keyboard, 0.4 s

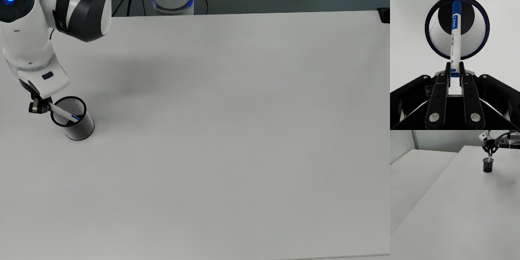R -363 726 415, -22 98 0, -3 0 -100, 16. Camera 852, 2 90 43, 100 -2 0

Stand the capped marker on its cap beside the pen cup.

> d2 r83 s1 i1 e1 j10 x16
